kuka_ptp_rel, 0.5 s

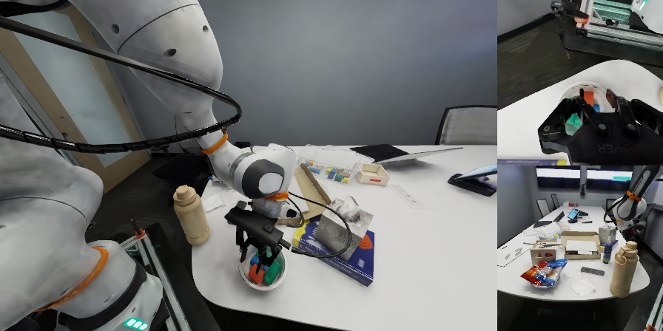R joints -21 5 -1 -150 -19 130 -18, 274 -165 99, -46 -8 -88, -18 98 0, 51. Camera 132 -327 570, 58 62 -53, 71 -70 -4

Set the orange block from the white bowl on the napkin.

PTP_REL {A1 -0.03, A2 1.84, A3 -0.26, A4 1.31, A5 -0.26, A6 -0.16, A7 0.97}
GRIP(50.9)
